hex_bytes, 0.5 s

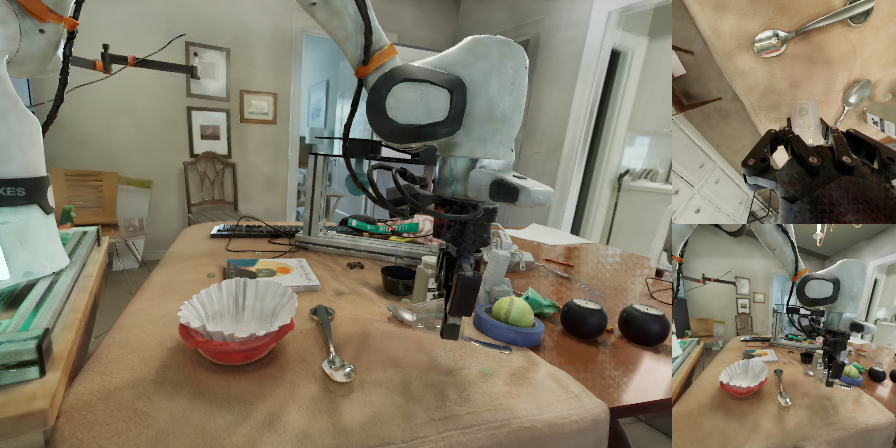R 165 216 424, -1 100 -1, 13 1 99, 50. Camera 284, 2 21 98, 100 -7 0

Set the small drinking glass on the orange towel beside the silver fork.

8018079167FC7FB803E0E
